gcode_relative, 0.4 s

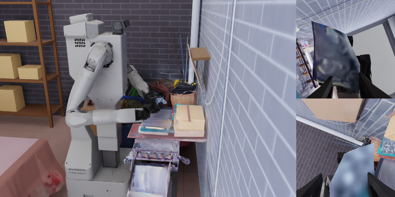R 383 -51 244, 45 87 18, 37 0 -93, 61. L 360 -29 234, 35 -93 14, -37 1 93, 35. Camera 509 -1811 905, -10 93 -34, 99 11 0

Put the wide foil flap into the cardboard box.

T1 G91 G1 X3.4 Y4.1 Z4.0 A-0.1 B-0.3 C0.2 S44.3
T2 G91 G1 X0.0 Y0.0 Z0.0 A0.0 B0.0 C0.0 S29.3
